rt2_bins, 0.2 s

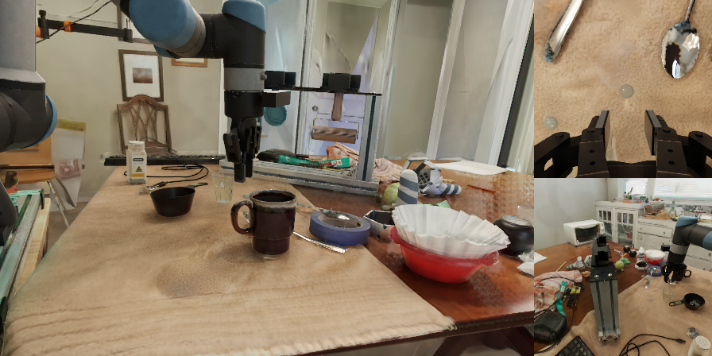R 464 -71 96, 5 3 -100, -73 -68 -6, 31. Camera 195 -672 245, 46 86 -24, 89 -46 5

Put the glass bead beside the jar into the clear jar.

0 131 124 121 136 134 123 162
